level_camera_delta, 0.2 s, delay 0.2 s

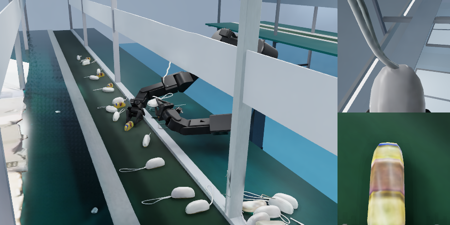R -223 783 1976, -30 55 -78, -93 -1 36, 53. L -63 594 1786, -56 -42 71, -33 90 27, 29. Camera 808, 0 34 94, 100 0 0

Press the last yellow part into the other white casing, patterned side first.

R501506495500500498501 L500500500500500500487
